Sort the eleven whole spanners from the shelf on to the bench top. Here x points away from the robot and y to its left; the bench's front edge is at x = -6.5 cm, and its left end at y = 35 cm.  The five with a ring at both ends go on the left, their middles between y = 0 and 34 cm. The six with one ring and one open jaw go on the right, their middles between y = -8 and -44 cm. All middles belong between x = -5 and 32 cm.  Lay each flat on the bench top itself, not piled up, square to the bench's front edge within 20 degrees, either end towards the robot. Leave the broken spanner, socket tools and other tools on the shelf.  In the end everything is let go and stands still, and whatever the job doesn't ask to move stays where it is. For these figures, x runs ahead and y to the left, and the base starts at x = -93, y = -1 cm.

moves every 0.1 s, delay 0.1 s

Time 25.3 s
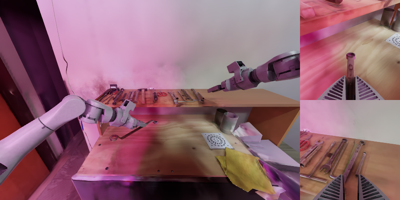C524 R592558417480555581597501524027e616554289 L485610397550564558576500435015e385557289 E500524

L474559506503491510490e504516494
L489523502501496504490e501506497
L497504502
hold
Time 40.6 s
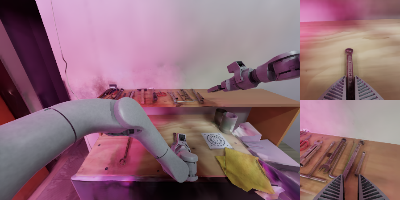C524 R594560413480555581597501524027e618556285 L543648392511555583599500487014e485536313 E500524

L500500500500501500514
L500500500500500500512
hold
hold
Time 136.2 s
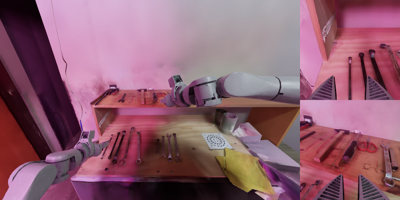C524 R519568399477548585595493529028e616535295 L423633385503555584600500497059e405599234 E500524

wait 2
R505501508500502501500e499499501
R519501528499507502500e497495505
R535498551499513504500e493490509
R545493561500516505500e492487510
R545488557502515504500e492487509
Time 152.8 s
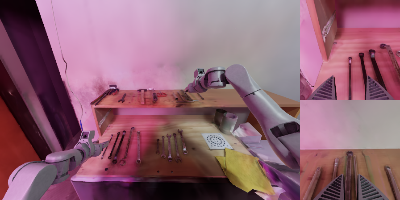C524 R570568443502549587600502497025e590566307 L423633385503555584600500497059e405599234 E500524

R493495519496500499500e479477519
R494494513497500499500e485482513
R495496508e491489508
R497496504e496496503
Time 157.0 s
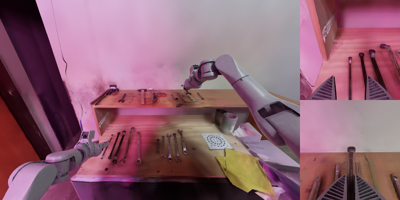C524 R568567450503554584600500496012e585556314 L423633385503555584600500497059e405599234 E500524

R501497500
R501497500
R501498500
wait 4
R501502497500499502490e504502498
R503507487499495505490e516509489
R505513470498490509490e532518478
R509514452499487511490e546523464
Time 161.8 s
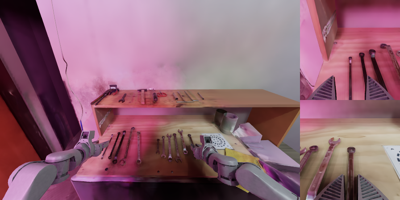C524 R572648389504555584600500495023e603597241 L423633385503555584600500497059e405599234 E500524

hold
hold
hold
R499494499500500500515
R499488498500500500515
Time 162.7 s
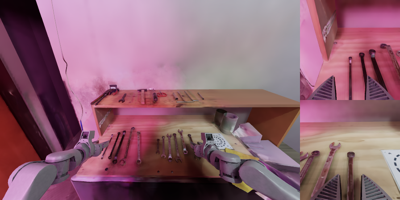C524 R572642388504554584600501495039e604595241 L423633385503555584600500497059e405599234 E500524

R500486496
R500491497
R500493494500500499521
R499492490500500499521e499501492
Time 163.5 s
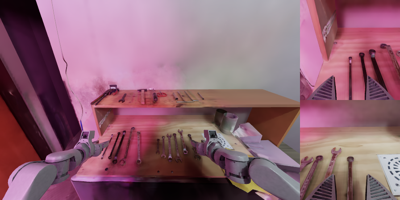C524 R572633383504554584600501495059e606594237 L423633385503555584600500497059e405599234 E500524

R500497492
R499500496
hold
hold
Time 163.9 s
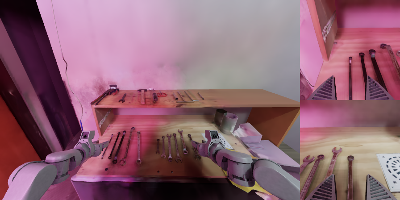C524 R572632380504554584600501495059e607593236 L423633385503555584600500497059e405599234 E500524

hold
hold
hold
hold
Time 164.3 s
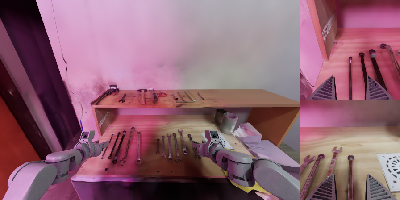C524 R572632380504554584600500495059e607593236 L423633385503555584600500497059e405599234 E500524

hold
hold
hold
hold
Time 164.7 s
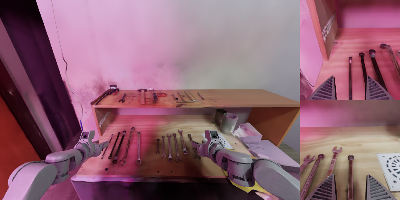C524 R572632380504554584600500495059e607593236 L423633385503555584600500497059e405599234 E500524

hold
hold
hold
hold
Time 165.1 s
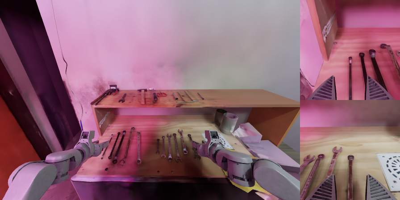C524 R572632380504554584600500495059e607593236 L423633385503555584600500497059e405599234 E500524

done
